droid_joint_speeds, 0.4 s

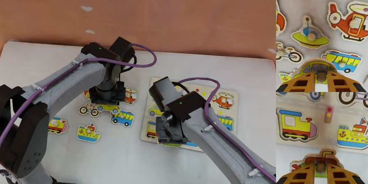R joints 33 82 51 -59 0 30, 185 -111 77, 0 -1 -100, 5 -100 1, 11. L joints -28 105 74 -62 0 -30, 279 83 69, -5 2 -100, 4 -100 -2, 10. Camera 24 -26 813, 37 3 -93, 8 -100 0

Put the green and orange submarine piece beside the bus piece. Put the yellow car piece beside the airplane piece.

[0.44, 0.36, 0.34, 0.02, -0.01, 0.44, 1.00, 0.45, -0.18, -0.21, 0.02, -0.01, 0.44, 1.00]
